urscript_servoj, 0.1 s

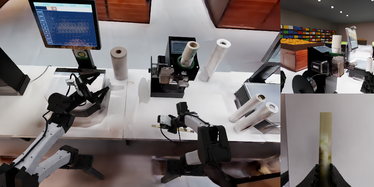R joints 7 83 34 -30 -31 -76, 226 -195 64, 10 53 -84, 99 -9 7, 14. L joints -16 51 39 34 36 -14, 262 131 454, 55 -78 30, -82 -58 1, 94. Camera -153 -41 1000, 55 0 -83, 5 -100 3
servoj([0.1272, 1.4526, 0.5992, -0.5160, -0.5454, -1.3298]) # right
rq_move(218) # right
servoj([-0.2750, 0.8957, 0.6770, 0.6007, 0.6358, -0.2380]) # left
rq_move(1) # left

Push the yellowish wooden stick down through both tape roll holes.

servoj([0.0475, 1.0607, 0.5937, -0.7619, -0.6594, -1.2591]) # right
rq_move(254) # right
rq_move(0) # left
